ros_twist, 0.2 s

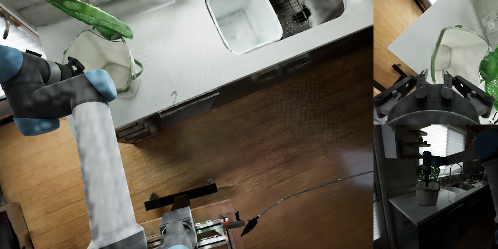R 676 163 254, 17 -12 -98, 81 -54 21, 41. Camera 360 -129 919, 12 -3 -99, -25 -97 0

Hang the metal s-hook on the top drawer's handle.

twist: {linear: {x: -0.010, y: -0.008, z: 0.001}, angular: {x: 0.01, y: 0.00, z: -0.04}}
gripper: {position: 0.041}
